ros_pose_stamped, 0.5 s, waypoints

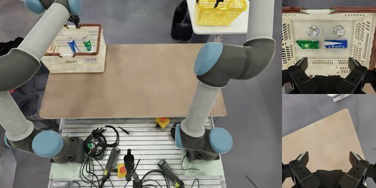R 678 -393 423, -1 1 -100, -40 -92 0, 85. L 651 379 299, 0 0 -100, 0 -100 0, 85. Camera -149 -22 1045, 43 -1 -90, -2 -100 1
right_pose: {position: {x: 0.6776, y: -0.3926, z: 0.4225}, orientation: {x: -0.979, y: 0.205, z: 0.003, w: 0.003}}
right_gripper: {position: 0.0848}
left_pose: {position: {x: 0.6509, y: 0.3786, z: 0.2988}, orientation: {x: 1.000, y: -0.002, z: 0.000, w: 0.001}}
left_gripper: {position: 0.0846}

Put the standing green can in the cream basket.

finished: true
